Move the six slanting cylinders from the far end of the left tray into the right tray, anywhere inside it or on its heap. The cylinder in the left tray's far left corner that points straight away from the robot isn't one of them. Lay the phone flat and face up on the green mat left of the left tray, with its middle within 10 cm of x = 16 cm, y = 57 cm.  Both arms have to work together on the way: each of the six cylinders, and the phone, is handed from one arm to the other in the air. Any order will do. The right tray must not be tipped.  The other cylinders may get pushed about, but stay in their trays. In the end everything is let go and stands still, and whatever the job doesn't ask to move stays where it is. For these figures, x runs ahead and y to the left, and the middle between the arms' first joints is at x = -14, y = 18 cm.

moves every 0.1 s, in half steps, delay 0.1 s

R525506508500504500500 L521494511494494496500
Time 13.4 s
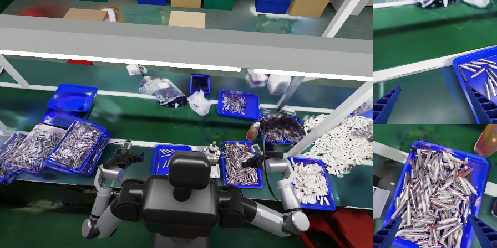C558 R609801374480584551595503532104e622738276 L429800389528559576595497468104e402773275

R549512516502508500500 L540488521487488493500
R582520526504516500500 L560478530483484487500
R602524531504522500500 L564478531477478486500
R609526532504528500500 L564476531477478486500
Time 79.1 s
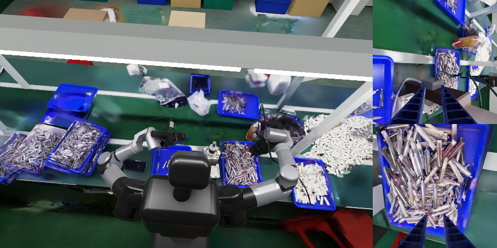C558 R618806382482598505598517511026e620723319 L512779399568562539567426501027e408757348

hold
hold
hold
hold
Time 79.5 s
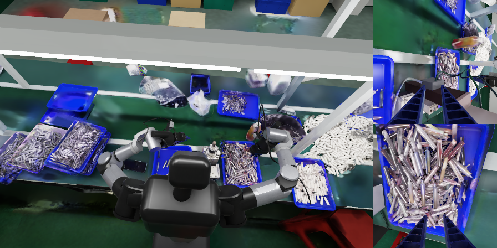C558 R618806382482598505598517511026e620723319 L512779399568562539567426501027e408757348

hold
hold
hold
hold
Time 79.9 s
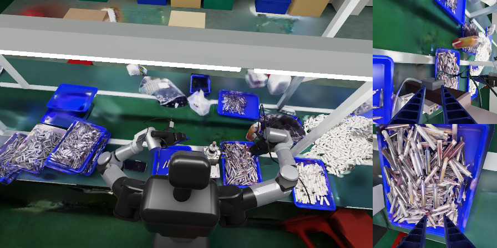C558 R618806382482598505598517511026e620723319 L512779399568562539567426501027e408757348

done
